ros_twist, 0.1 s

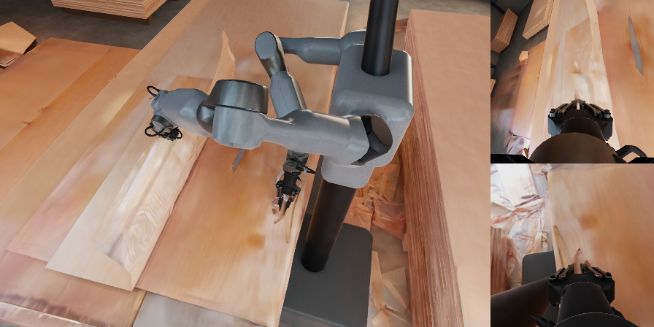R 171 100 33, 4 34 -94, 99 -11 0, 20. L 621 123 318, 47 -40 -79, -87 -4 -50, 9. Camera 93 829 1106, 20 -63 -75, -95 -30 0

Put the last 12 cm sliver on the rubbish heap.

right_twist: {linear: {x: 0.002, y: -0.002, z: 0.003}, angular: {x: 0.00, y: 0.00, z: 0.00}}
right_gripper: {position: 0.020}
left_twist: {linear: {x: 0.000, y: 0.000, z: 0.000}, angular: {x: 0.00, y: 0.00, z: 0.00}}
left_gripper: {position: 0.000}
